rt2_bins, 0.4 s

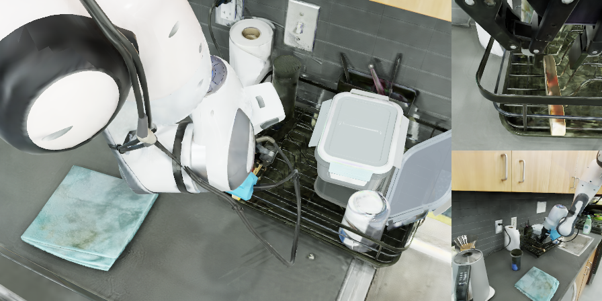R 583 -181 117, 41 -5 -91, -8 -100 1, 35. Camera -51 -419 918, 60 27 -76, 41 -91 0

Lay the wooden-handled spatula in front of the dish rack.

0 135 128 114 128 127 129 156
